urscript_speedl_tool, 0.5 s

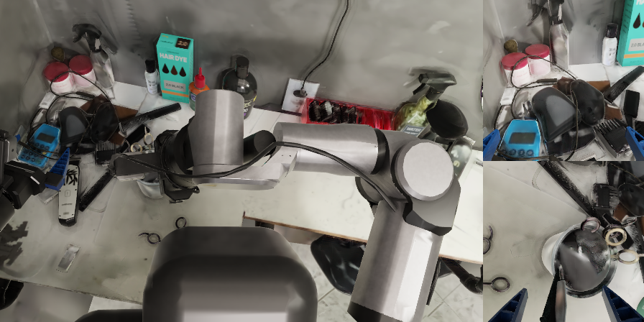R -81 698 370, -36 89 29, -20 -37 91, 62. L -334 737 435, 22 27 94, 97 2 -23, 101. Camera 863, 8 86 50, 100 -10 0

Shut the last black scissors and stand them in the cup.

speedl(in_tool([-0.008, -0.051, 0.023, 0.20, -0.09, -0.68]), a=5) # right
rq_move(96) # right
speedl(in_tool([0.000, 0.000, 0.000, 0.00, 0.00, 0.00]), a=5) # left
rq_move(0) # left
